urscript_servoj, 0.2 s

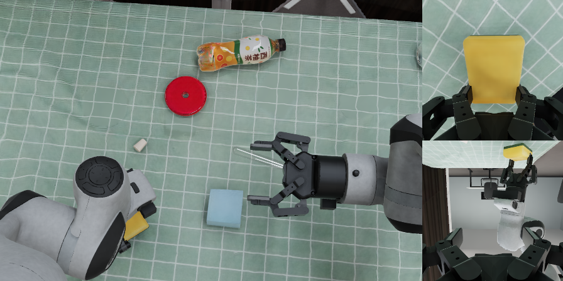R joints 4 9 -8 -144 84 89 -19, 409 -27 240, -3 100 -5, -100 -3 -1, 85. L joints 15 -7 -21 -167 8 150 -5, 297 244 62, -15 13 -98, -78 -62 4, 55. Camera 217 26 1088, 27 3 -96, 11 -99 0
servoj([0.0711, 0.1487, -0.1463, -2.5200, 1.4717, 1.5476, -0.3249]) # right
rq_move(0) # right
servoj([0.2696, -0.1304, -0.3604, -2.9155, 0.1394, 2.6255, -0.0958]) # left
rq_move(89) # left

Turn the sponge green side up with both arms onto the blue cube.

servoj([0.0295, 0.2810, -0.1498, -2.4483, 1.4958, 1.3735, -0.3750]) # right
servoj([0.1310, -0.3178, -0.3092, -2.9235, -0.0670, 2.5107, 0.1125]) # left
rq_move(208) # left
